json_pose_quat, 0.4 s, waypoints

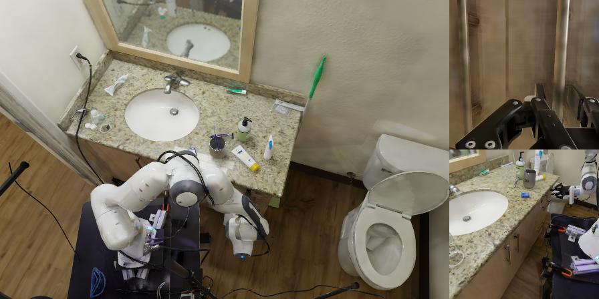R 543 184 -88, 16 93 -34, 12 32 94, 32. Camera 406 -275 1332, 2 45 -89, 100 -4 0
{"arm": {"position": [0.543, 0.184, -0.088], "rotation": [0.031, 0.096, 0.813, 0.574], "gripper": 0.032}}

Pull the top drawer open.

{"arm": {"position": [0.540, 0.183, -0.087], "rotation": [0.029, 0.093, 0.813, 0.574]}}
